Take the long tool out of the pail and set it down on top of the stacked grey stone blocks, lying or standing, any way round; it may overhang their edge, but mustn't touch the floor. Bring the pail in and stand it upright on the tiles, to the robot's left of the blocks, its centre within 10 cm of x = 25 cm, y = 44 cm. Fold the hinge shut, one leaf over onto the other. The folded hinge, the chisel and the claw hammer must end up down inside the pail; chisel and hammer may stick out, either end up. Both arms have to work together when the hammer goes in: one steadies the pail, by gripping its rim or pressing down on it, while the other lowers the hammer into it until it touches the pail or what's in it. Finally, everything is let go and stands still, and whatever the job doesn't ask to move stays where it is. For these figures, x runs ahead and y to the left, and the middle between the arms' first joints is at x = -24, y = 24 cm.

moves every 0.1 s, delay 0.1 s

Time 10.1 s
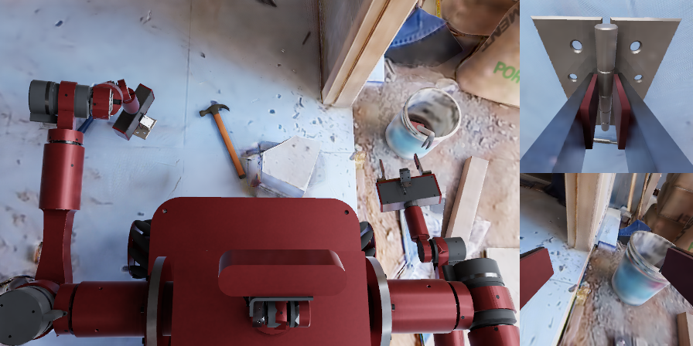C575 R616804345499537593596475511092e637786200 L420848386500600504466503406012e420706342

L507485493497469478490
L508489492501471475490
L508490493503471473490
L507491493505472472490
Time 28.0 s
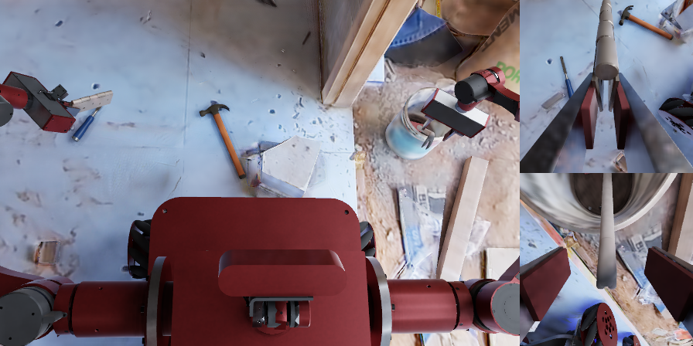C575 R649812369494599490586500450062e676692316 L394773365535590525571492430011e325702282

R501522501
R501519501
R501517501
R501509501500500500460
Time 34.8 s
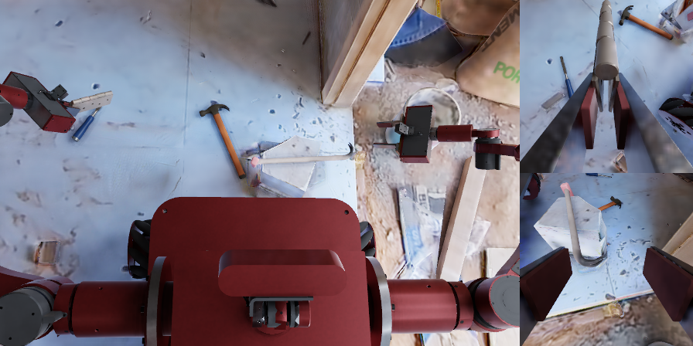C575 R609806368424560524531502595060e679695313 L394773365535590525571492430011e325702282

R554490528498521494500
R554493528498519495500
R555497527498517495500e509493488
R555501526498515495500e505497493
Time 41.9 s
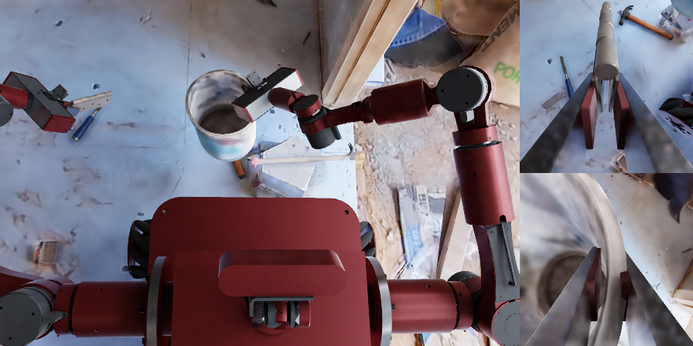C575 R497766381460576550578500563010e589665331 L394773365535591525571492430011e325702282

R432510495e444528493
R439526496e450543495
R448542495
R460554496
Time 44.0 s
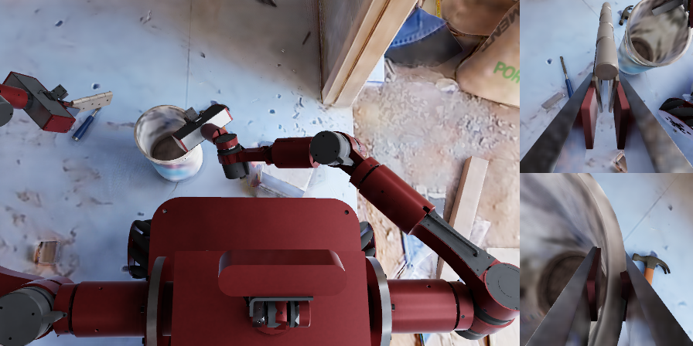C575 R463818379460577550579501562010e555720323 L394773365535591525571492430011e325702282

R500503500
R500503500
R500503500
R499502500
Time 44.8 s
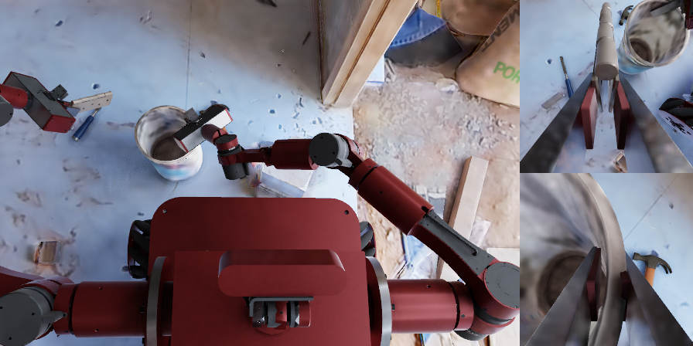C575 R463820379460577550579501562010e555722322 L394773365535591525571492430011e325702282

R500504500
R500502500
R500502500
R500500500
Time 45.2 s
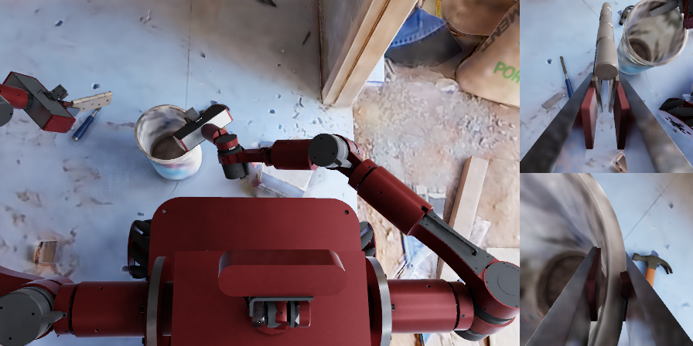C575 R463821380460576550579502561010e555722322 L394773365535591525571492430011e325702282

R500500500
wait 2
R500500500500500500531
R500500500500500500531
R500501500500500500514
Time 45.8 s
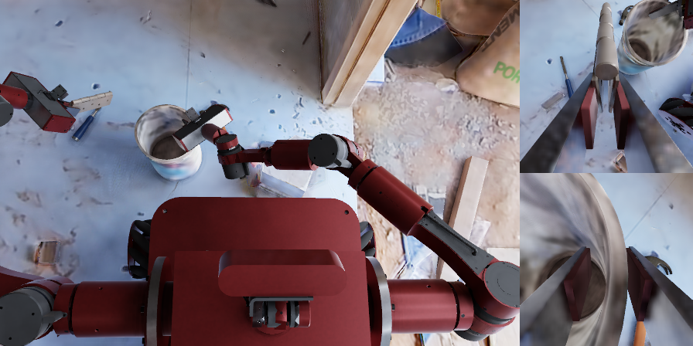C575 R463821380459576550579501562040e555722322 L394773365535591525571492430011e325702282

hold
hold
hold
R503486496500500500505
R505472493500500500505
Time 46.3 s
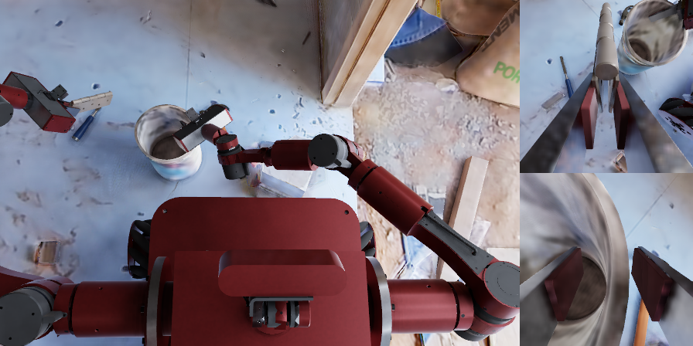C575 R463819378459577550579501562044e557718323 L394773365535591525571492430011e325702282

R512459493501500500509
R519454491501500500508
R536460494502499501500
R552465501503500502500
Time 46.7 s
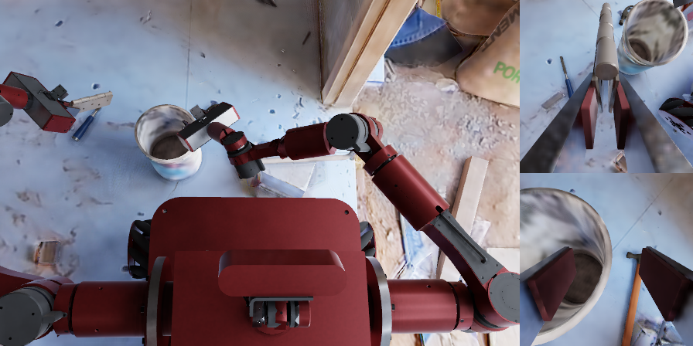C575 R471801374458575550579503562053e566701330 L394773365535591525571492430011e326702284

R563473503503500501500 L514501498496501503490
R566476505504500501500 L529503495492502506490
R566478505504500501500 L542503494490503507490
R567480502503500501500 L548504493488503509490
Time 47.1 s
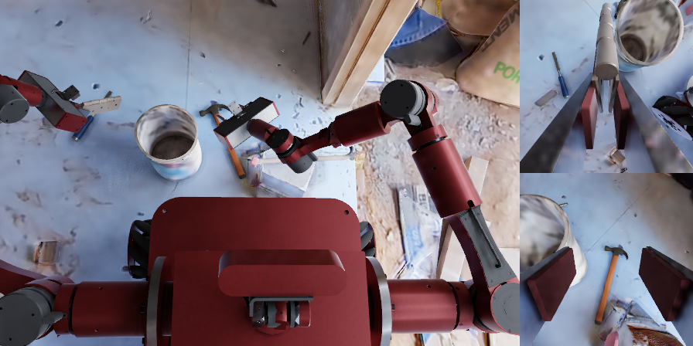C575 R499791375457572554578500562053e590687338 L405774363528595514570489430011e333698295

R567482500 L551505493487503510490
R567484499 L551504493488503510490
R568486499e574494497 L551504492488504510490
R568487497e578499492 L550504491487503509490
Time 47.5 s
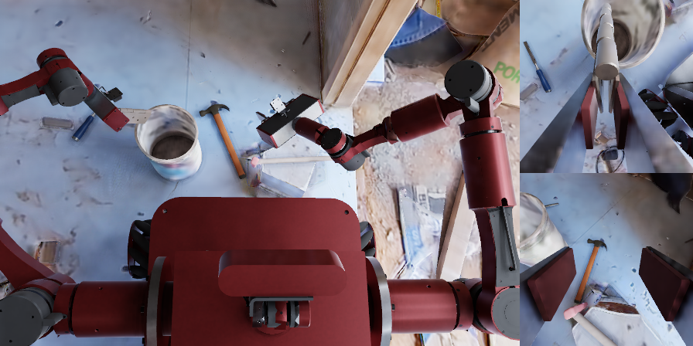C575 R528784374456571555578499563053e617680338 L426776360514599495570486429011e354691318

R563490497 L549504492488503509490
R554490497 L545504493489503509490
R539493499e548505486 L536503494492502507490
R525495500e538513489 L526502495494502505490
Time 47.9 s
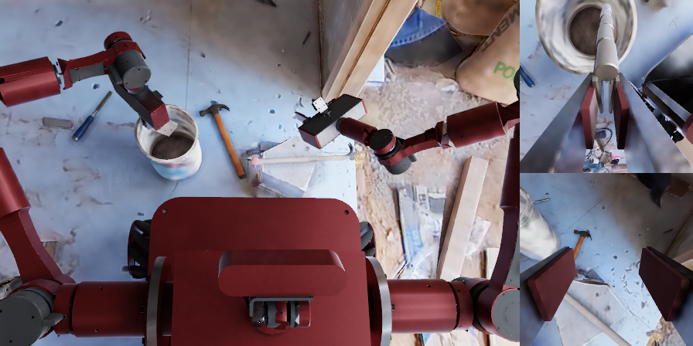C575 R550779373457571556578499562053e641679334 L445777357502598479569483430011e377688332

R513499500 L513501498496501502490
R503500500 L503501499
hold
hold
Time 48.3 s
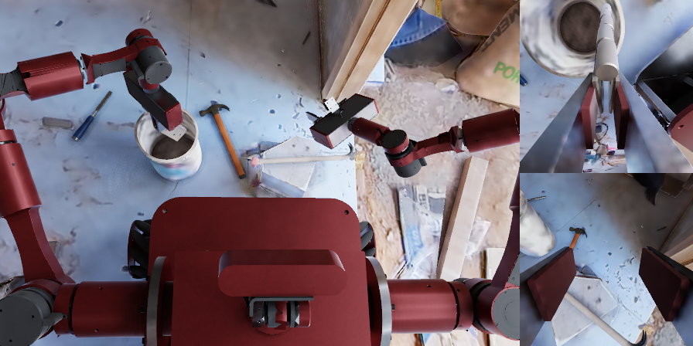C575 R553779372457571556579500562053e649682331 L448777356500597475569482430011e384689335

hold
L499513500
L499525500
L498538499
L497548498
L497551498
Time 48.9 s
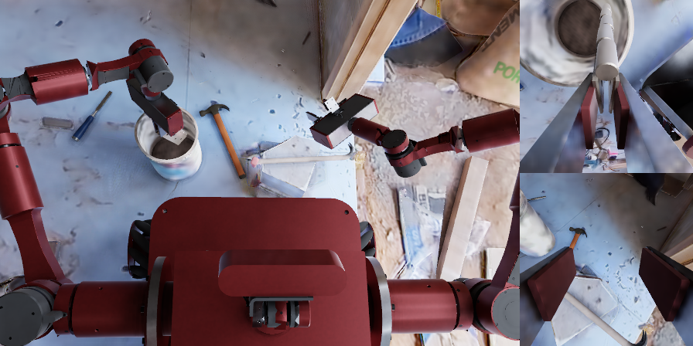C575 R553779372457571556579500562053e649682331 L448793356500597475569482430011e385696336

L498550499
L499550499
L499550498
L500547498
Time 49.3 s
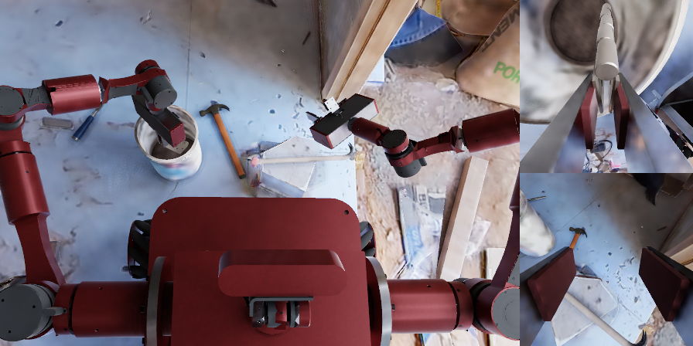C575 R553779372457571556579500562053e649682331 L447814356500597475569482430011e387709337

L500545498
L500534498
L500524498
L500518500
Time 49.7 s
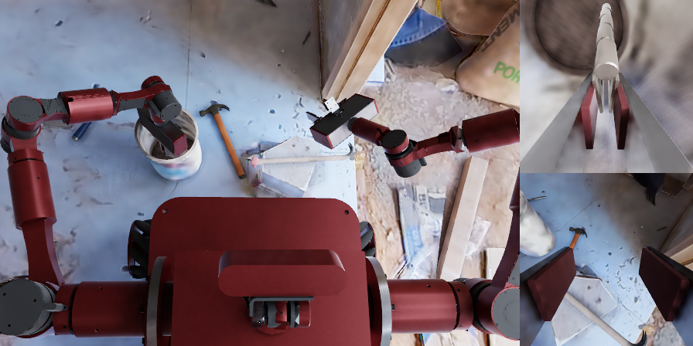C575 R553779372457571556579500562053e649682331 L446829356500597475570482430011e390719337

L500515499
L501508499
hold
hold
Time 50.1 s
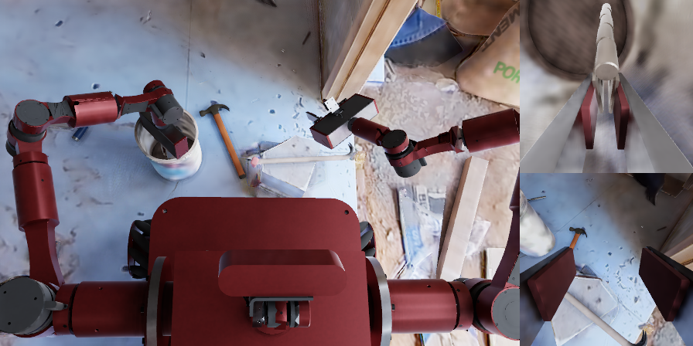C575 R553779372457571556579500562053e649682331 L447833355500597475570482430011e392722336

hold
hold
L500500500500500500520
L500500500500500500520
L500500500500500500506
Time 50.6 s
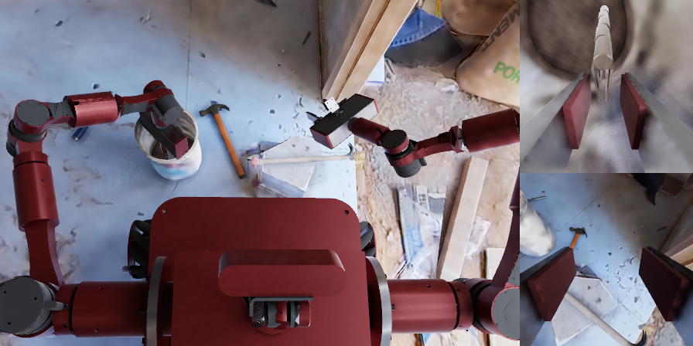C575 R553779372457571556579500562053e649682331 L447833356500597475570482430030e392722336

hold
hold
hold
L500486500
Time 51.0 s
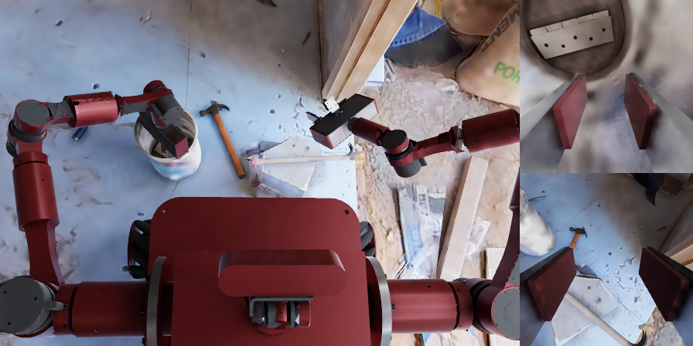C575 R553779372457571556579500562053e649682331 L447833356500597475570482430030e391720336

L500472500
L500458501
L499449501
L493447503503499499500
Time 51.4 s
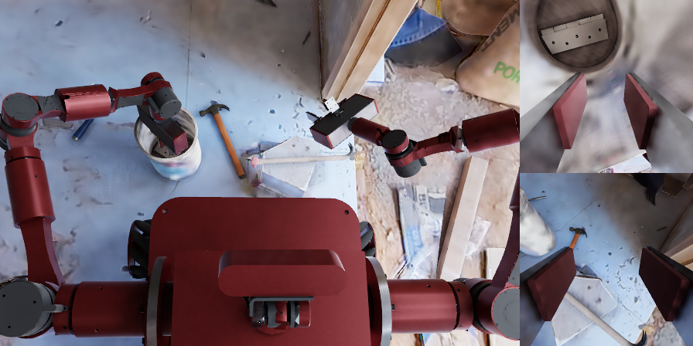C575 R553779372457571556579500562053e649682331 L447817356500597475569482430030e386712336

L487448505504499498500
L467467510509497496506
L448485515515494493506
L440496514516494492508
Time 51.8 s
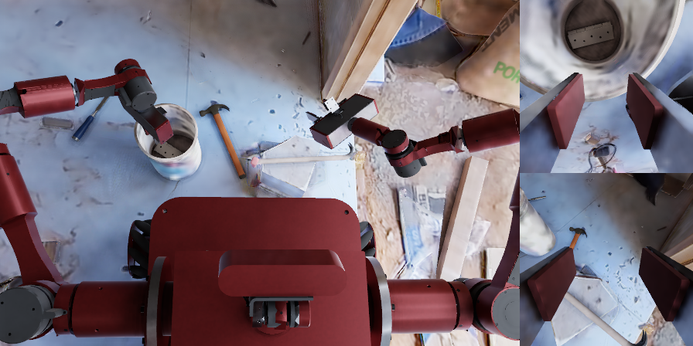C575 R553779372457571556579500562053e649682331 L434802359507599489571487431036e368702328

L440500515516494492506
L440501515516494491507
L438501515516493491506
L439503513516493492507
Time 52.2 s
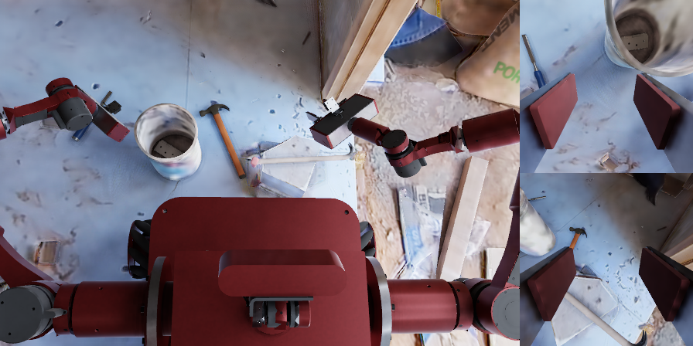C575 R553779372457571556579500562053e649682331 L408802367520597515576494435048e340706305

L438505513516493492506
L442514512515494492505
L444523511515494492500
L453535509513494492500
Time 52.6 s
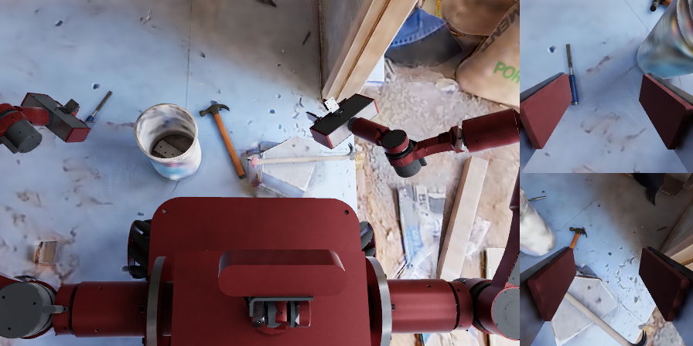C575 R553779372457571556579500562053e649682331 L384806373530586540580500440057e326713284

L459545507511495493500
L467552505509496494500
L477550504506496495500
L487533501503497496500
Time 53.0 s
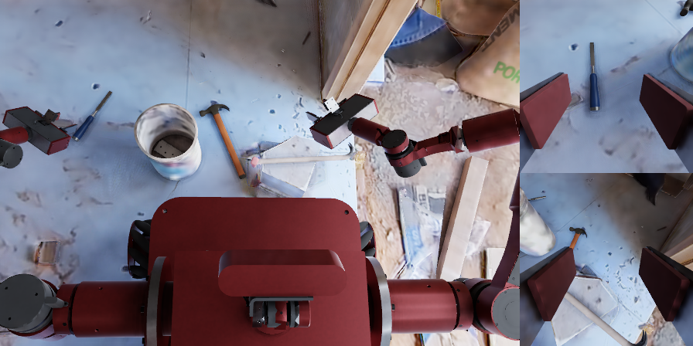C575 R553779372457571556579500562053e649682331 L369827376534577554583502444057e325722277

L490532500503497496500
L486539503505497495500
L490539497502497495500
L495527495501497496500
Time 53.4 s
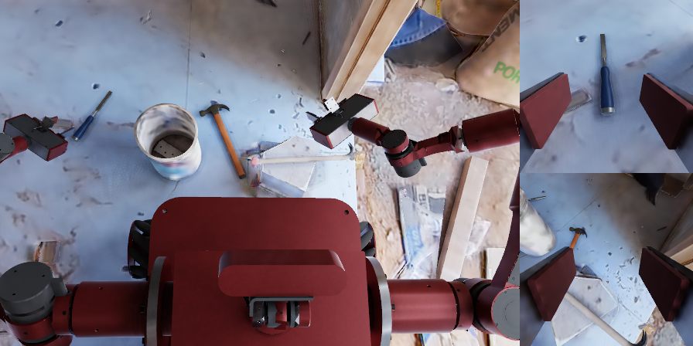C575 R553779372457571556579500562053e649682331 L363841378536572560585501448057e329737273

L498512498
L501503499
hold
hold
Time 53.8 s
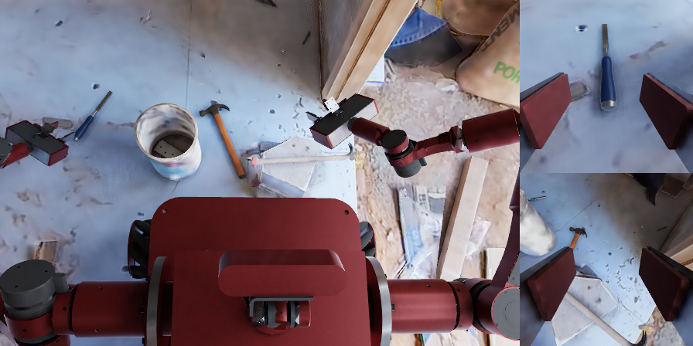C575 R553779372457571556579500562053e649682331 L362843378536570561586501448057e331744272

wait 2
L502511503
L504522505499498500500
L508531506499497500489
L510536508500497500489
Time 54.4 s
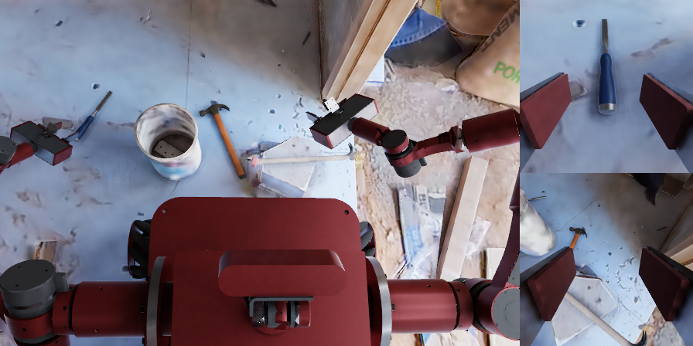C575 R553779372457571556579500562053e649682331 L364851380535571561587500450049e335749274

L508531505
L505524503
L503518502
L503515501
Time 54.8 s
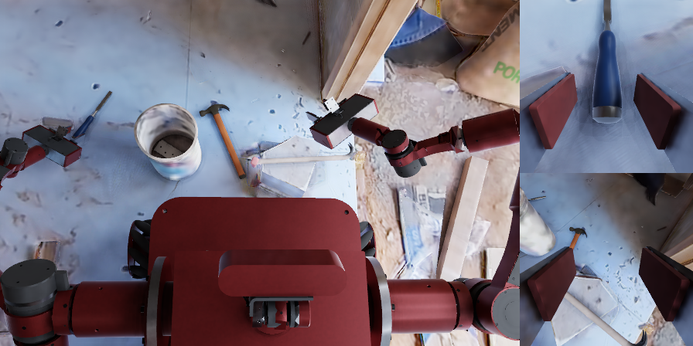C575 R553779372457571556579500562053e649682331 L366862382534571562588500452047e342759276

L502508500500500500460
L501502500500500500460
L500500500500500500475
L500500500500500500475
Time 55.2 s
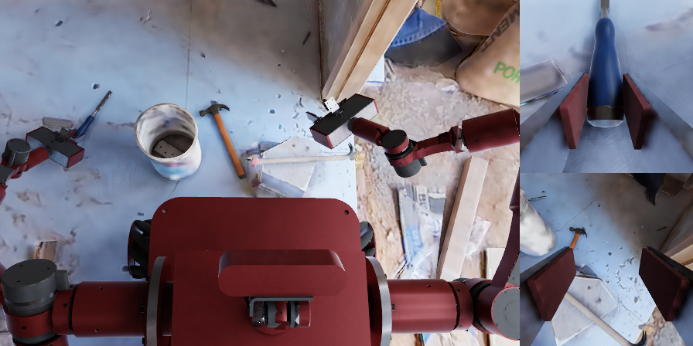C575 R553779372457571556579500562053e649682331 L366865382534571562588500452026e344761277

L500500500500500500475
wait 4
L500486500
L500471500
L501454499
